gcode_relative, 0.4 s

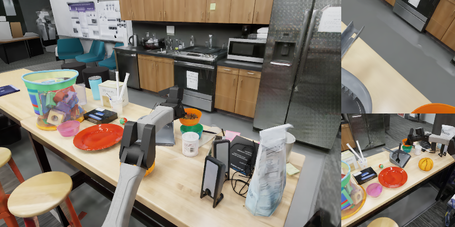R 666 115 128, 84 42 -35, 53 -80 30, 6. Camera -201 -324 612, 79 44 -44, 47 -88 -3

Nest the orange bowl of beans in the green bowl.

G91 G1 X7.9 Y-4.4 Z-28.1 A0.1 B0.6 C0.1 S0.0
